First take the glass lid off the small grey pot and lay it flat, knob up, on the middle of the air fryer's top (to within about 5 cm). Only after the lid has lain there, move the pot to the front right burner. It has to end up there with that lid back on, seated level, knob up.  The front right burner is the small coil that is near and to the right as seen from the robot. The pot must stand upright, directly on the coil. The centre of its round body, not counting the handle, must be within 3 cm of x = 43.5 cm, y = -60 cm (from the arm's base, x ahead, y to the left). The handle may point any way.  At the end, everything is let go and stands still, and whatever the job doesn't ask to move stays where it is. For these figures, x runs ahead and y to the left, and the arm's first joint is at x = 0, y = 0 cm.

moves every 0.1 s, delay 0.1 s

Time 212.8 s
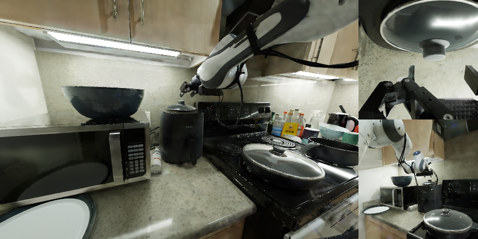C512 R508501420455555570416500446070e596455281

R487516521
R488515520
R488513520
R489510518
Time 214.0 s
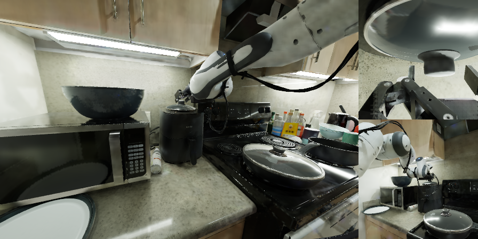C512 R501509431455554571416501446070e590467291

R499502504
R500501502
hold
hold
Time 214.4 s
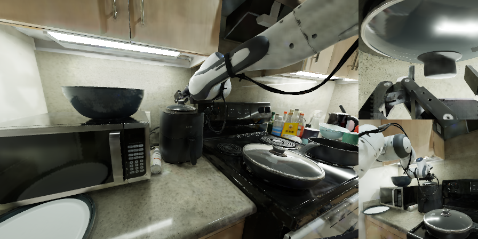C512 R500510432455553571416501446070e590468292

R502501501
hold
hold
hold
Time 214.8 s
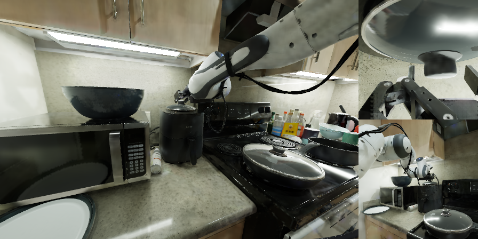C512 R500510432455555571416501446070e590468292

hold
hold
hold
hold
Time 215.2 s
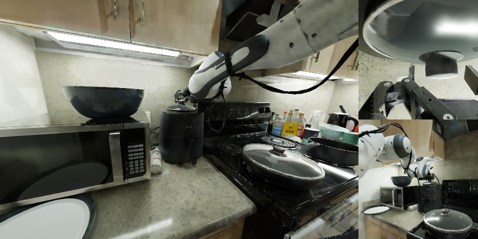C512 R500510432455555570416501446070e590468292

hold
hold
hold
R499500499500500501460
R499500499500500501460
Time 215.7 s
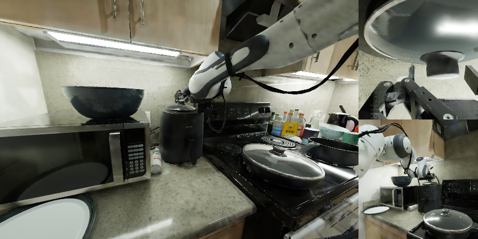C512 R500510432455555571416501446068e590468292

R499500499500500501460
R499500499500500501460
R499500499500500501460
R499501499500500501460
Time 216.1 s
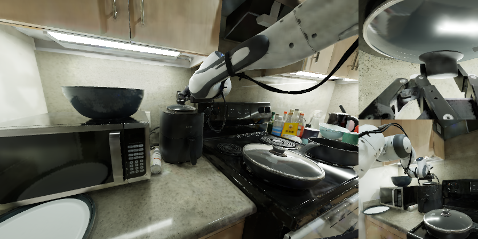C512 R500510432455555571416501446042e590468292

R500501499500500501460
R500501499500500501460
hold
hold
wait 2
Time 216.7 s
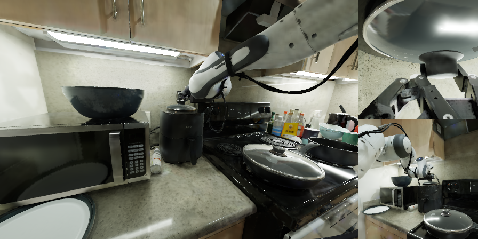C512 R500510432455555571416500446042e590468292

R501494497
R503486496
R515477488499500499490
R526468480499501499490
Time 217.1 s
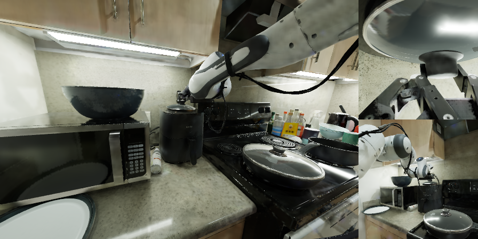C512 R500510432455554571416499447041e590467292

R536464472498502498490
R543461467498502497490
R546462463498502497490
R549466461498502497490
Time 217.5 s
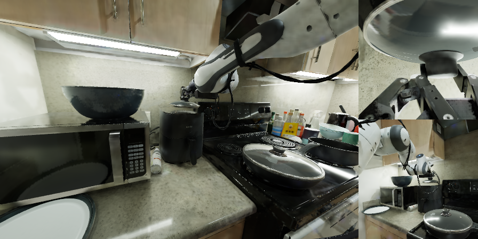C512 R507503428456555571415498448041e594461287

R549469460498502497490
R547472462498502497490
R538476468499502497490
R533478471499501497490
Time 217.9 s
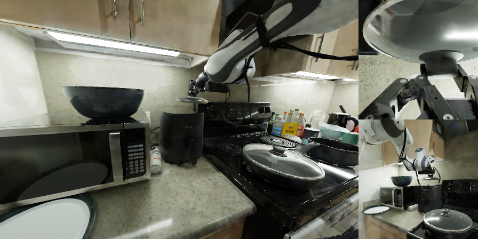C512 R518497421458557571413498451041e601451278

R530481475499501497490
R528482479499501497490
R526482482500501497490
R524482484500501497490
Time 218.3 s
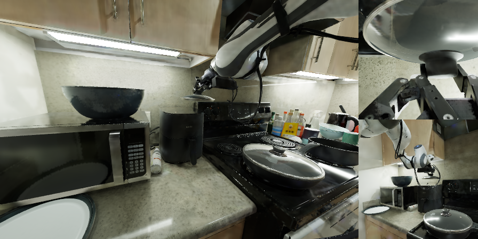C512 R524495415459558571413498451041e605447272

R521482486
R520483487
R519483488
R519483489
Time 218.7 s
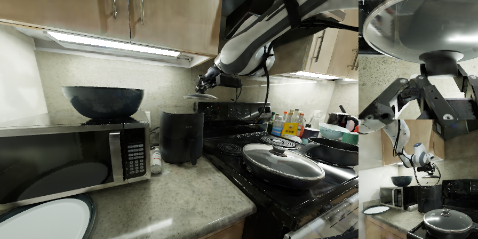C512 R527493413460558571412498452041e607445269

R518484490
R516485492
R513486493
R511486494
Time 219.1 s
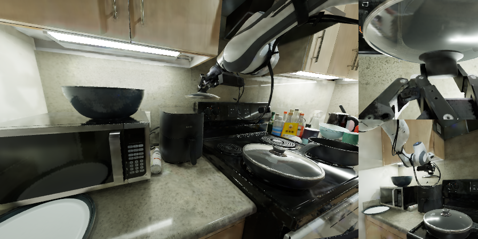C512 R529492412460558571412498453041e608444268

R510486494
R510486495
R509487495
R507491496
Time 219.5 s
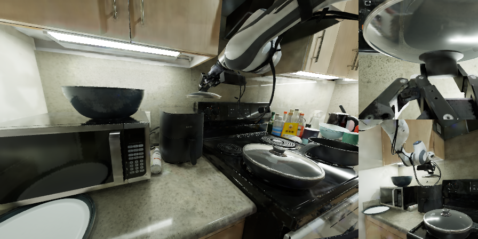C512 R530490411461558571412499452041e609443266

R503496497
hold
R498503500
R497503501
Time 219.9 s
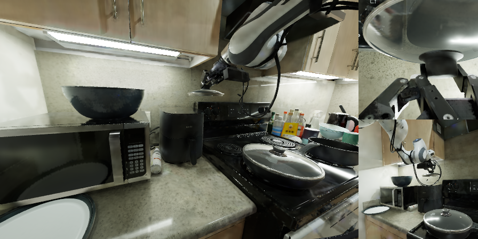C512 R532488410461559571412500452041e610442264

R497501502
R498500503
R499499504
R499499504
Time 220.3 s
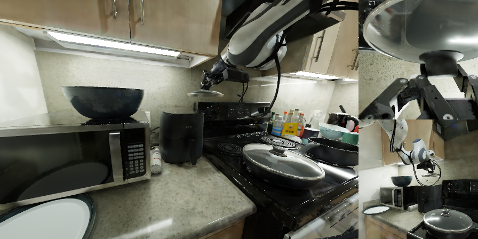C512 R532489409461559571412500452041e610442264

R499499504
R498499503
R498499503
R498499503
R498499503
R498499503
R498499502
R499499502
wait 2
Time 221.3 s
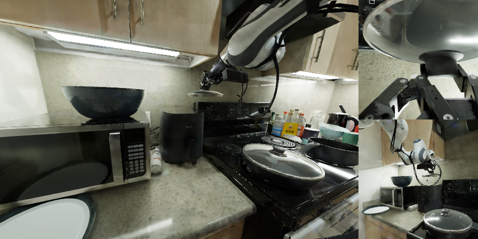C512 R532489410461559571412500452041e610442265

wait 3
R506502502499502500490e501500500
R525508511499504500490e504500503
R553516524499509499490e508501507
R588527537498514499490e513502511
R622538544498519498490e519503514
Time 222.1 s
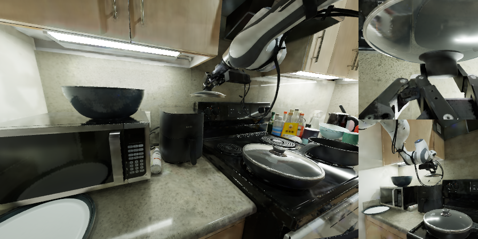C512 R539491415465559572410500456041e611443266

R595531530498514499490e516502510
R611536526498516499490e520502510
R629541520498518499490e525502510
R600532511498514499490e520500505
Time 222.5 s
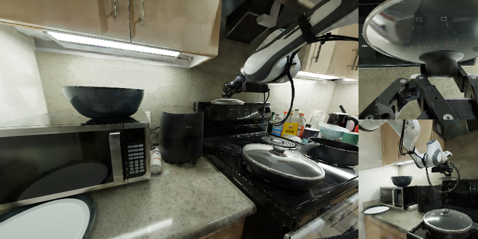C512 R574500428479561577404500474041e616444271

R628539507498518499490e526501506
R648544497497521499490e531502506
R613534493498516499490e525500502
R634540482497518499490e530501501
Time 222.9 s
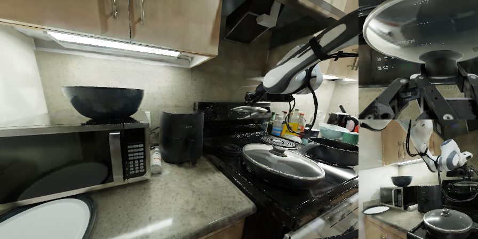C512 R616512433496563578400501494041e623445275

R643543470497521500490e534501499
R605533472498515501490e526500497
R618536460498517501490e530501495
R620538450498519501490e531501493
